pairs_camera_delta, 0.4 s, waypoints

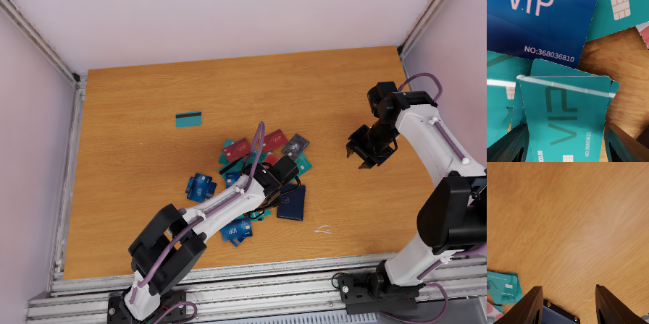R 313 -6 818, -12 45 88, 65 71 -28, 38. L 43 118 857, 1 29 96, 95 -29 8, 57. Camera 864, -2 -34 -94

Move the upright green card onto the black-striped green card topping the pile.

R: position x=+0 y=+0 z=+0 grip=-1 | L: position x=+0 y=-1 z=-1 rotation rx=-0.4 ry=-0.2 rz=+0.1 grip=-1
